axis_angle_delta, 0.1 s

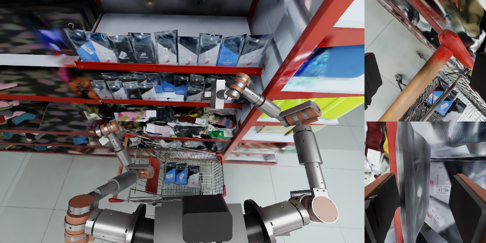R 616 -135 773, 61 13 -78, 79 -5 61, 39. L 472 457 530, 30 3 -95, 60 -78 17, 72. Camera 25 55 1538, 48 -2 -88, -4 -100 0

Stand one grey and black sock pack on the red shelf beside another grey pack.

right position: 0.9 -0.1 0.7; rotation: -0.08 -1.00 0.00 7.1; gripper: 4.8
left position: 0.0 0.0 0.0; rotation: 0.92 0.35 0.18 0.1
